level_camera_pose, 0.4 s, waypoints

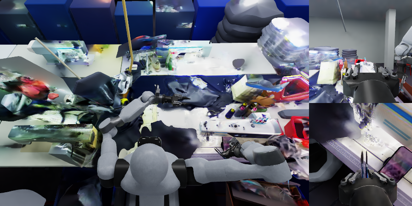R 497 1203 329, -18 96 20, 77 1 64, 21. L 245 953 630, 98 -7 -16, -17 -4 -99, 43. Camera 1298, 0 84 54, 100 0 0
R624801332482596520577501564021 L561738407598493484483496401043

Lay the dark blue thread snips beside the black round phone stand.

R618810334483597520576500565009 L561738407598493484483496402044
